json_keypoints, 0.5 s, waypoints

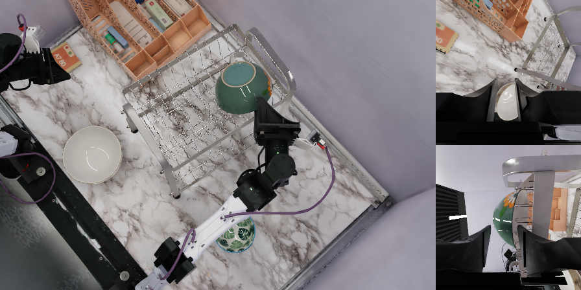R 567 -171 418, 68 73 -1, -2 0 -100, 51. L 250 324 241, 75 -5 -65, 42 -73 54, 35. Camera 222 -401 1592, 16 19 -97, 75 -66 0
{"right": {"points": [485.4, -259.0, 419.9, 567.4, -170.8, 453.7, 566.1, -170.9, 382.9]}, "left": {"points": [159.0, 330.1, 319.3, 261.0, 303.9, 255.6, 238.1, 344.3, 226.1]}}

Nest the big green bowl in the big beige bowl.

{"right": {"points": [481.3, -240.5, 435.1, 557.7, -156.3, 487.4, 565.0, -149.2, 417.1]}, "left": {"points": [159.4, 329.4, 320.3, 261.2, 303.7, 255.9, 237.9, 344.6, 226.6]}}
